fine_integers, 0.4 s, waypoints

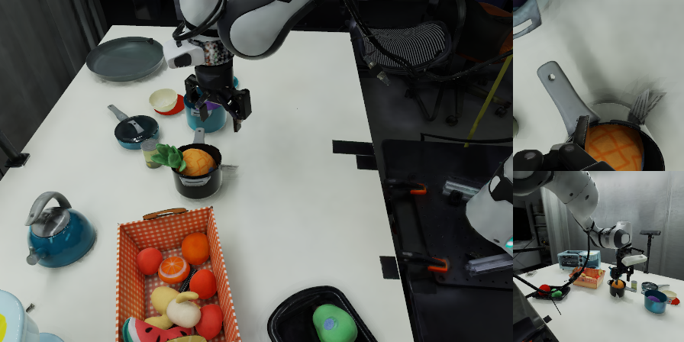R 614 -116 138, -2 0 -100, -93 38 2, 82. Camera 481 507 668, 6 -68 -74, -100 -9 0
61432,-11605,13752,17465,-25916,-209,8168

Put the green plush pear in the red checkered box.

50662,3017,14243,22094,-22314,-71,8205
